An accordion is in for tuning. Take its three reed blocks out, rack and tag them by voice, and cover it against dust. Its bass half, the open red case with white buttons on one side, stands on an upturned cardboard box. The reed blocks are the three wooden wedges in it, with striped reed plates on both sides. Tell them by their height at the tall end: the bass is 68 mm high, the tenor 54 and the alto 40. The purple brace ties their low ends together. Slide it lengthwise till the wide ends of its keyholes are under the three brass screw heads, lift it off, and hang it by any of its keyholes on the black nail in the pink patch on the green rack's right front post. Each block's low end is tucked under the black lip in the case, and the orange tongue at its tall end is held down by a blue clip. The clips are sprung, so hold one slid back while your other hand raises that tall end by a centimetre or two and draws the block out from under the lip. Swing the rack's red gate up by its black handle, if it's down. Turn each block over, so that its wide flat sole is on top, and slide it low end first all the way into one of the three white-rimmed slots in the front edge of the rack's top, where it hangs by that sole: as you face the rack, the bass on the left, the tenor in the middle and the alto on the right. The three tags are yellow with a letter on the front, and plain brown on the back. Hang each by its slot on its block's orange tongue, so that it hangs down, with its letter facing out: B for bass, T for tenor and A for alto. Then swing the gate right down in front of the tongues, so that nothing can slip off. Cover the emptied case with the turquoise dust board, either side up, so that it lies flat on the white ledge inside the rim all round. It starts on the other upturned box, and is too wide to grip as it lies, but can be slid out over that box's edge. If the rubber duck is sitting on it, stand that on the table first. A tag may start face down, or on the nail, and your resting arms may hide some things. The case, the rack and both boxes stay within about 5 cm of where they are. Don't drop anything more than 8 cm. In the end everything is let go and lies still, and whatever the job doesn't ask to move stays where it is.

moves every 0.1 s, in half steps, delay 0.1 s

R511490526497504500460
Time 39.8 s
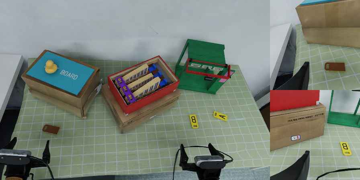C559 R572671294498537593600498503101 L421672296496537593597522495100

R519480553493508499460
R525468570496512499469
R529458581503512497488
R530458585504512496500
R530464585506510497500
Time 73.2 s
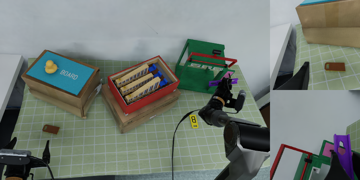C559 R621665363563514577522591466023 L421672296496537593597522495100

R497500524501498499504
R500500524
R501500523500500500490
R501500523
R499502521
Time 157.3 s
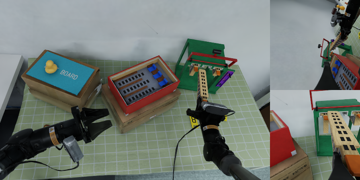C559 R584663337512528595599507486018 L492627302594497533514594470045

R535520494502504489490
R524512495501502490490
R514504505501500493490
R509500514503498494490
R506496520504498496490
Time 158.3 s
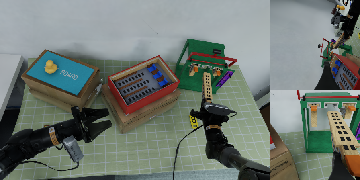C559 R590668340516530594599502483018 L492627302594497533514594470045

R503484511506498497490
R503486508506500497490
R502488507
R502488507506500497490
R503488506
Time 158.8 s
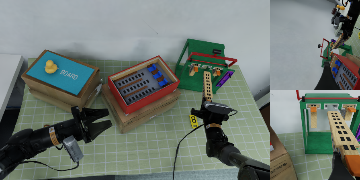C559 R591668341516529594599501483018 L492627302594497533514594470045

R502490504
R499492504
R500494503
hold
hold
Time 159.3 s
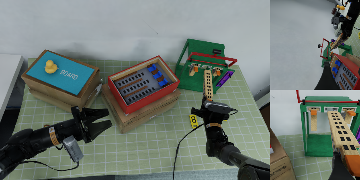C559 R591666341516527595599501483018 L492627302594497533514594470045

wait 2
R499500507
R496502513500498500490
R496502516
R499502516
R501502517
R501502517
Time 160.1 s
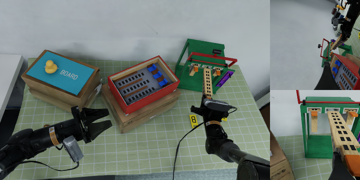C559 R591667344515527595599501484018 L492627302594497533514594470045

R500500511
R499500504
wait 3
R500500506
R502500513
R500502511
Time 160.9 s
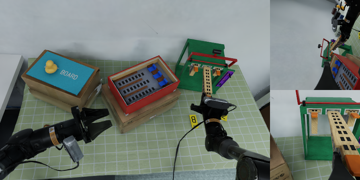C559 R591667347515526595599501484018 L492627302594497533514594470045

R500502511
R502502513500498500490
R502502510
R500502506
hold
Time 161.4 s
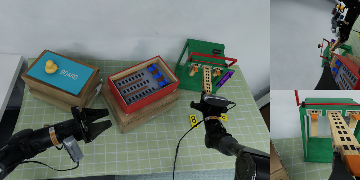C559 R591667349515526595599501484018 L492627302594497533514594470045

hold
hold
R504500531 L489508517489488498500
R508500559 L480518533476478497500
R510500580 L471522544467470494500
R510502583 L468518547466468490500
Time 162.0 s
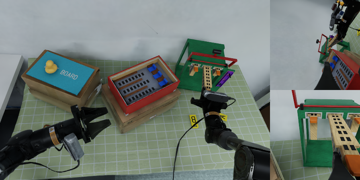C559 R593667357515525596599501484018 L489630306591501541517591462045

R512502584 L462516547464466489500
R512504584 L461516545466466487500
R509504576 L458516545466466487510
R508504568496498502490 L456518544466466487510
R505506551 L452518543467464486506
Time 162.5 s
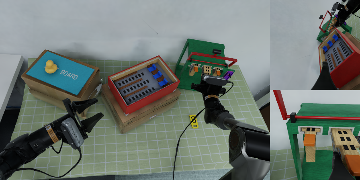C559 R596667374515525596599500485018 L481635316579508561533578447054

R503506538 L446518543467462486500
R500508530 L444518540468462484500
R500508527 L445518536468464481500
R499508516 L445518533468464481500
R497508506 L443518532468464481500
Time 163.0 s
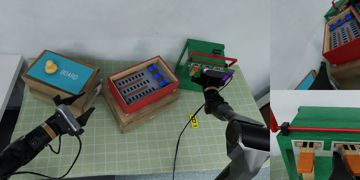C559 R597667381514525596599500485018 L470641323562518577554561442055

R497508503496500502517 L442518531470464480500
R497508503496500502517 L443516529471464481500
R493510472496500502511 L450510525477468481500
R492510438 L456506522478472482500
R490510420494500500500 L461500518482474484500
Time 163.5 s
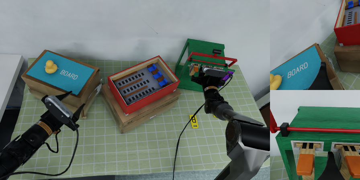C559 R596667378514526595599500485033 L459648328545531584573541446055

R492510427488498489500 L460502517481472482500
R496512439481496480500 L454506517479470481500
R501518452473492470500 L451510517478466480500
R505528456466490466500 L451512515477466478500
R505538456462488465540 L452516513474466478500
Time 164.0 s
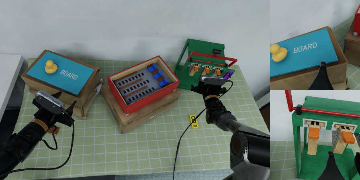C559 R595667369514532594599489489033 L450652330532540586586525456055

R505542456460488463540 L454518512474466478500
R504544455459486465540 L456522509472466477500
R505544453458484466524 L459524509472466477500
R504544452459484468511 L462526506472466477500
R504544452461482469500 L463526504472464477500
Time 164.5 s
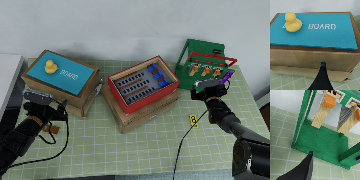C559 R595674361514553583593463508091 L439658330517555582598503478055

R502540453461480469500 L466528501472464477500
R500540453461480472500 L466526501474466478500
R501540452461478472500 L467526500474468481500
R500536453461476472500 L470528500472468480500
R501534455462474473500 L474528498472468477500
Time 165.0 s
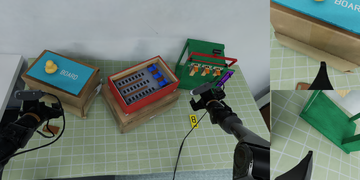C559 R595682353515570570580450532091 L432666329506570571599487504055

R501534455461474475500 L479528497472466477500
R498532455459470476500 L480530495472466477500
R495532455460472479500 L481530494472466477500
R493534455460472482500 L484530494474468478500
R493534455461472483500 L487530493474468478500
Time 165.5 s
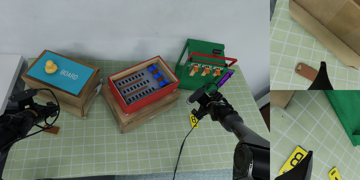C559 R595687346516583554563449559091 L427674326502583556592476532055

R495536455460470482500 L488530495472468477500
R495536455458468483500 L488530495472466477500
R494534456458468483500 L491530495472468477500
R493532458460466485500 L494530495472468477500
R491532459458466486500 L495530493472468477500
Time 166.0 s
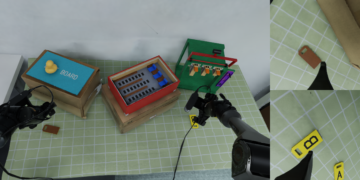C559 R594693340516592536542460582091 L425681323504592538577473558055

R493530461458464486500 L497532494472468477500
R490528464459464489500 L497532494471468478500
R492526465459464489500 L497532494471468478500
R490524469460462490500 L500532494471468478500
R490524469460462490500 L500532494471468478500
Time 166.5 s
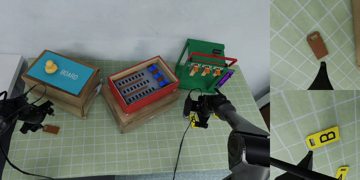C559 R592697336517597518517479596091 L424689320511598519557478579055

R488524472460462490500 L501534496471468478500
R488522475460462490500 L503534494469468477500
R492516476470474494500 L504532496472472477500
R496510477480486498500 L504526498475476480500
R499506480487496499500 L504522498480480484500
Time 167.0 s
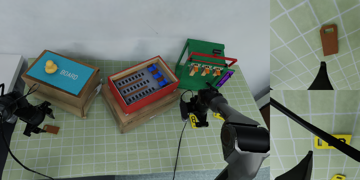C559 R590700335519598505495495600091 L424695318522598504537488592055

R501504482490498499500 L504512501488486489500
R501504482492500500500 L503510503490488490500
R498504482493500499500 L503510503490488490500
R499504483493500499500 L501514501487488491500
R498504487 L503514500487486491500
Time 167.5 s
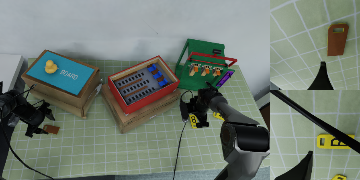C559 R590700334520598503494498600091 L424699317528596496526496596055

R501504490 L503512503490488490500
R500504494 L503506503494492492500
R500502494 L503500506497498494500
R500502497 L503498506
L502498507
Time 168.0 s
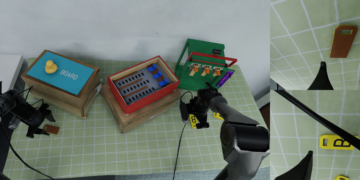C559 R590700333520598501494500600091 L424701317532594493520501598055

L502498504
L502498504
hold
hold
hold
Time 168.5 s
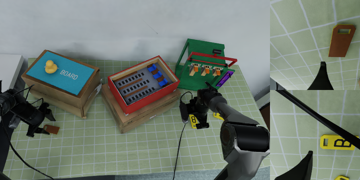C559 R590700333520598501494500600091 L425701317533594492520501598055

hold
R503506500
R506510500
R508514500500502500500
R509514503
R509514505
R510516507
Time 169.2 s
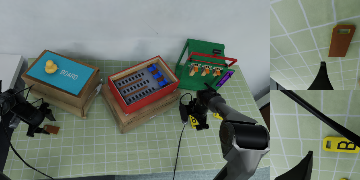C559 R591703332520598499493503600091 L425701317533594492520501598055

R512516508504504501500
R513514507504504501500
R512514505504504501500
R512516505
R512516505
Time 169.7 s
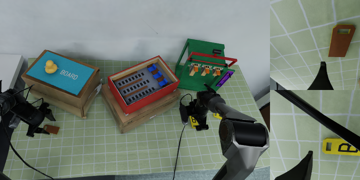C559 R592706332520598499494502600091 L425701317533594492520501598055

R509512505
R509512505
R507514507
R506512505503504500500
R506514505
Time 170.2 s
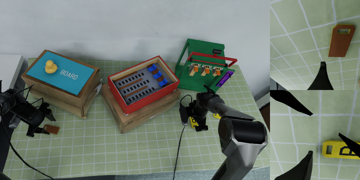C559 R593709332520598499494502600091 L425701317533594492520501598055

R507516504
R506512505
R506512505
R500500500500500500500
hold
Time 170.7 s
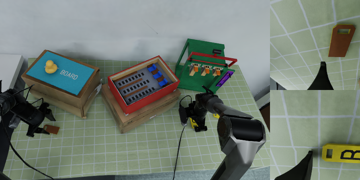C559 R593711332520598499495502600091 L425701317533594492520501598055

hold
hold
R501502501501500501472
R501500501501500501472
R500500503500500500485
R500500503500500500494
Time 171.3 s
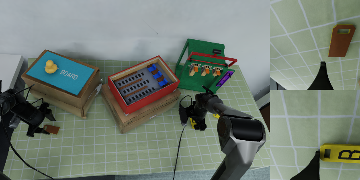C559 R593711332520598499495502600070 L425701317533594492520501598055

R500500503501500501494
R500500503501500501494
R500500503500500500504
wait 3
R499482501503502500500
R497462503
R500458503510512501500
R504456504514524502500
R509468505521534503500
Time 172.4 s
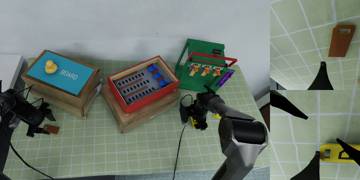C559 R593706333520598502498499600070 L425701317533594492520501598055

R509478503526542505500
R507484501527544506500
R506486508529542507500
R505486510529542507500
R505486510529542507500
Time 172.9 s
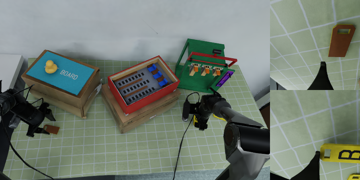C559 R595704334518598512526484595070 L425701317533594492520501598055

R505486510527542509500
R505484510529542510500
R505484510529542510500
R503484511530540512500
R502484513529540513500
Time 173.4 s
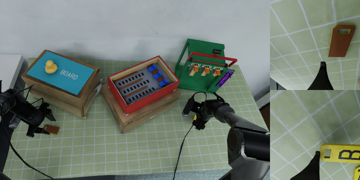C559 R595702335517596523552471580070 L425701317533594492520501598055

R502482515529540513500
R502480515530540514500
R502480515529540516500
R501480514529538516500
R499480516529538519500
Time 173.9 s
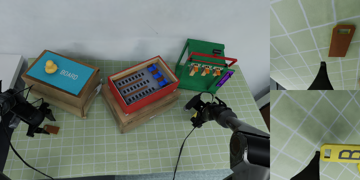C559 R596701337516593534572465560070 L425701317533594492520501598055

R498480517529538519500
R499478518530536520500
R499478518529538522500
R499476518529536522500
R496476519531536523500
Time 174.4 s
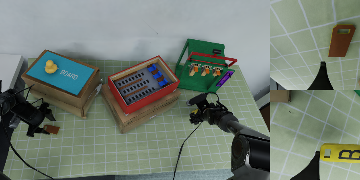C559 R595698340515587546589468532070 L425701317533594492520501598055

R496476519531536523500
R495474520531536526500
R495474520529534527500
R497472521529534527500
R495472520531532529500
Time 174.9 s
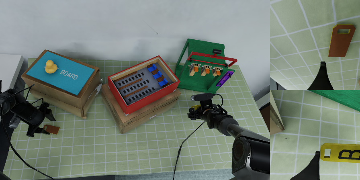C559 R594696343513581557598479507070 L425701317533594492520501598055

R495470520531530529500
R492470520528528529500
R492468520528526529500
R492468520529526530500
R491468522528524531500
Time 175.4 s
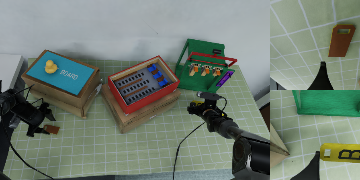C559 R593693347512572568598502481070 L425701317533594492520501598055

R491468522530524533500
R489468520530524533500
R488468519528522534500
R485468519527520536500
R482470519525520537500
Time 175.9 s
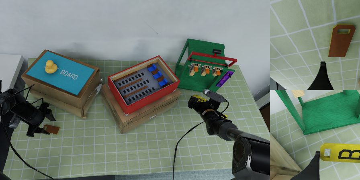C559 R592688351509562578590528467070 L425701317533594492520501598055

R481470518525518537500
R481472518525516537500
R481472518524516539500
R479472516524514539500
R478470515524512539500
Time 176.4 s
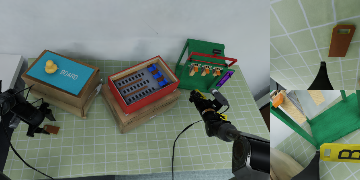C559 R590683354507552585576552462070 L425701317533594492520501598055

R478470515526512540500
R478470515524510542500
R475468515524510542500
R475468515523508543500
R475468512523508543500
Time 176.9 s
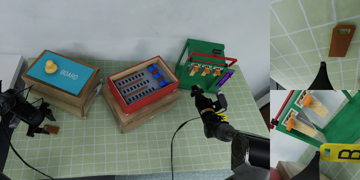C559 R587678358502538592552578466070 L425701317533594492520501598055

R476468511523506543500
R476468511523506543500
R476466511522504544500
R475466509522502544500
R475466509522502544500
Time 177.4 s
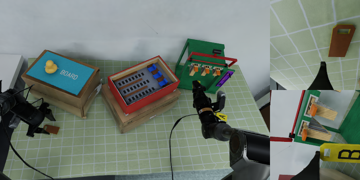C559 R584673360499526597524594476070 L425701317533594492520501598055

R475464509523500546500
R478468515520500540500
R482472519517500535500
R485476516512498522500
R492476520510498512500
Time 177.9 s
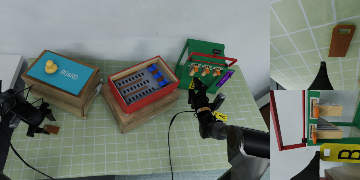C559 R581671363495516599499599484070 L425701317533594492520501598055

R494478521509498505500
R495482523507498501500
R494484521507498501500
R494486521
R495488520
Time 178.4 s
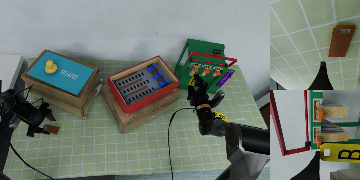C559 R582669366495513599498599487070 L425701317533594492520501598055

R495488514
R493488507
R493490505
R493490505
R493488505
R493488505
R494490503
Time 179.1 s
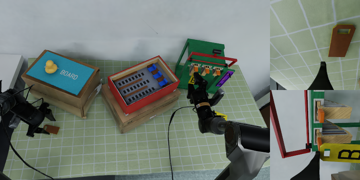C559 R582669368495512599497599487070 L425701317533594492520501598055

R496492502
R497494500
R500494500
R500494500
R500494500
R500496500
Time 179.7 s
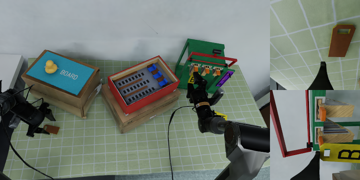C559 R581669368494512599497599488070 L425701317533594492520501598055

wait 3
R499498504
R500496508
R500494511503500500500
R500496511
R500502508
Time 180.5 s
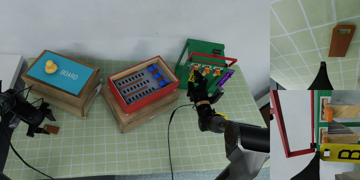C559 R581666370494510599497599490070 L425701317533594492520501598055

R500506506
R500510503
R500512500
R500512500
R500514500
R501512499
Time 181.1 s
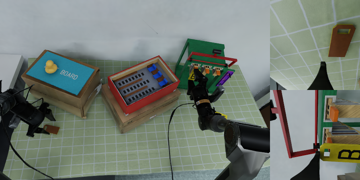C559 R581666371494509599497600491070 L425701317533594492520501598055

R501508499
R501504499
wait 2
R503502503
R502502507
R503502508
R503500511
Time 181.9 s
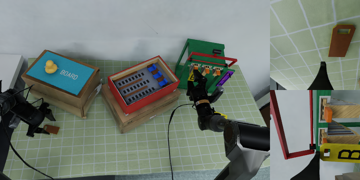C559 R581668371494511599497599489070 L425701317533594492520501598055

R503498514504500498500
R503498517
R502498518
R502498518
R502498513
